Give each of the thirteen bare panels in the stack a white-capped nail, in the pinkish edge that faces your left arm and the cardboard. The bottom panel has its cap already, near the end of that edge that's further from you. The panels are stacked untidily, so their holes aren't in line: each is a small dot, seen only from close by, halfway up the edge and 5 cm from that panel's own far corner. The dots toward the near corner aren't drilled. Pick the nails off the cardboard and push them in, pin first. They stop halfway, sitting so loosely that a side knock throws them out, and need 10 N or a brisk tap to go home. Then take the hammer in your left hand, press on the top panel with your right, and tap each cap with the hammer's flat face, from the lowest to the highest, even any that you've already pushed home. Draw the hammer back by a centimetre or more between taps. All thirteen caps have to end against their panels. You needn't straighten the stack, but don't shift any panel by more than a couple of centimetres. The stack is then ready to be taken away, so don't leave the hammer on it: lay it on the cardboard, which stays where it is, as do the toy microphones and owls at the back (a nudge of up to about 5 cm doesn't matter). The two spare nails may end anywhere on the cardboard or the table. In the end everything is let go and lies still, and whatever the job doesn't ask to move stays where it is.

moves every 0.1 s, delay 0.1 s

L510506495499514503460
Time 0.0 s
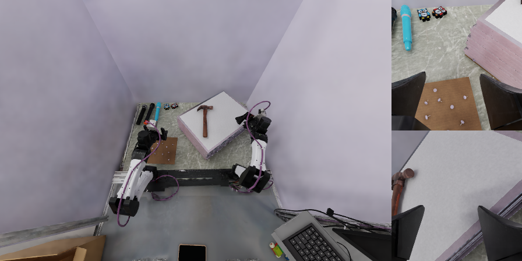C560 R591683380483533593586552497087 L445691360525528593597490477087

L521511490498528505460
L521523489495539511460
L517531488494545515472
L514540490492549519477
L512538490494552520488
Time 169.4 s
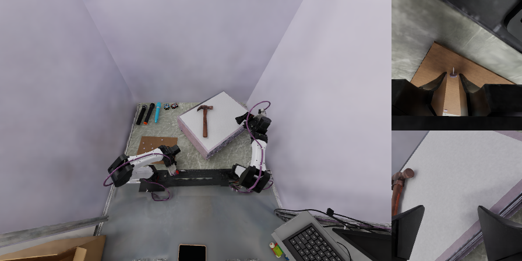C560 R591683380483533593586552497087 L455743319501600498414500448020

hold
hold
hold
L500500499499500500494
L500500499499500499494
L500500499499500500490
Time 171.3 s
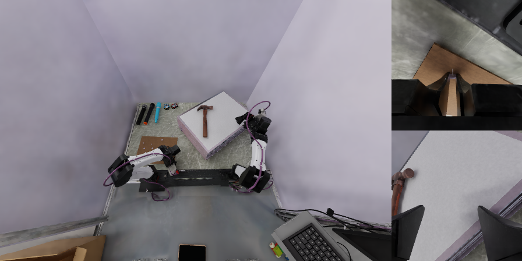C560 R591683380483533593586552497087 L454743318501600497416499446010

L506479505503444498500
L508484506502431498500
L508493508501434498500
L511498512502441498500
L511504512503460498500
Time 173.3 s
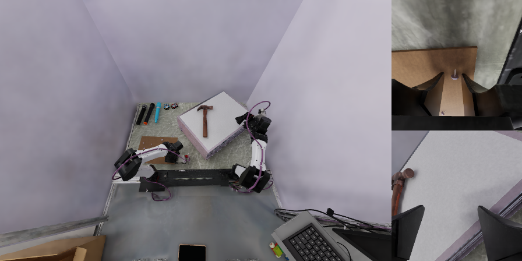C560 R591683380483533593586552497087 L455744320501600499488499401028

L500487499
L505476497497504495500
L510466495495508491500
L511463495494511476500
L508467494493512464500
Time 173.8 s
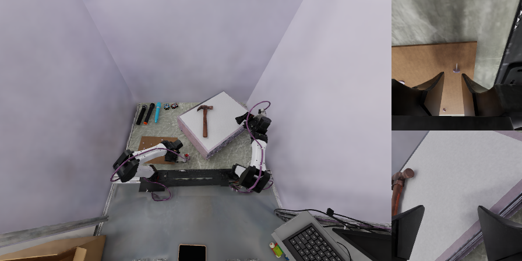C560 R591683380483533593586552497087 L458737321508600499486500401028

L500475493494511457494
L499482491495513455494
L499490488495515457494
L502492488497515457500
L505502495498508464500
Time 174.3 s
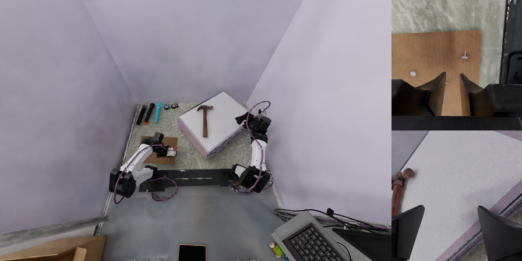C560 R591683380483533593586552497087 L451731325551586499490504401022

L507513500499502472500
L515519494497502480500
L519519489498504486500
L519512489499504489500
L516507489499504491500
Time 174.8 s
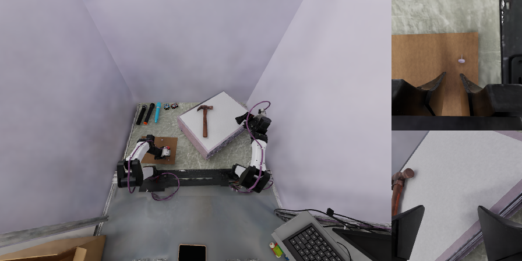C560 R591683380483533593586552497087 L451738322567574494491500400022

L514502493499503492500
L512499494499502493500
L511498495500502494500
L510497494499502494500
L509497494499501494500
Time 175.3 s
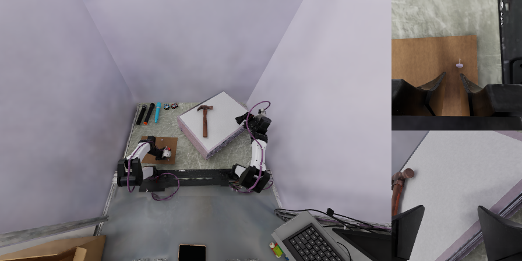C560 R591683380483533593586552497087 L452739322567574493489500401022

L509497493499501494500
L508497494499501494500
L506497495499501496500
L504497498
L502498498
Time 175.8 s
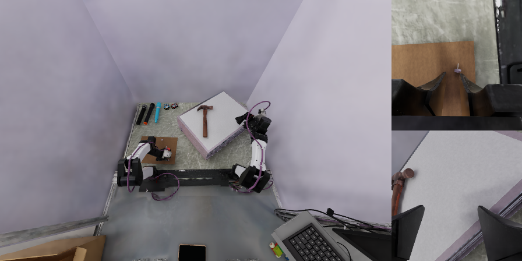C560 R591683380483533593586552497087 L454739321571570492489500401022

L500499498
L499499498
hold
hold
hold
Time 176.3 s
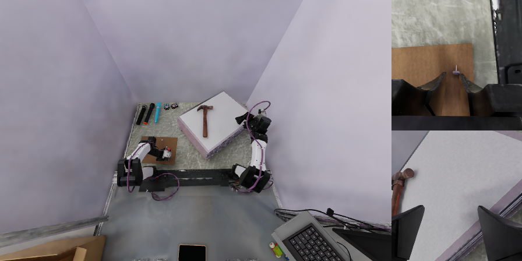C560 R591683380483533593586552497087 L455739320572569491488499401022

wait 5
L498501499
L498501498
L498501497
L498501497
L498502497
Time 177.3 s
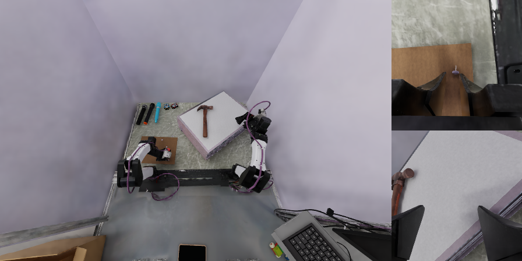C560 R591683380483533593586552497087 L455738320571569492488501401022

L498502497
L500507497
L502512497
L502513498
L502513501
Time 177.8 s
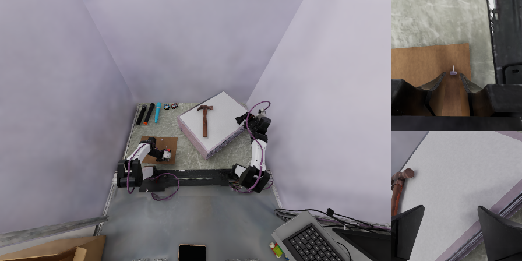C560 R591683380483533593586552497087 L455740318572569491488499401022

L502509504
L501507503
L501505502
L501504502
L501504501
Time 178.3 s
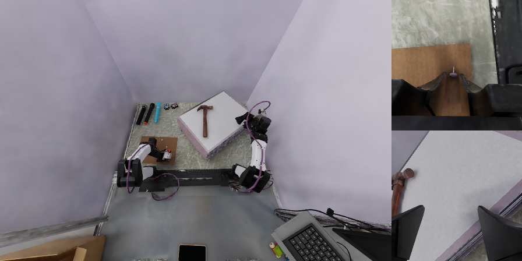C560 R591683380483533593586552497087 L455741319571570491488501401022

L500504501
L500504500
L500503500
hold
hold
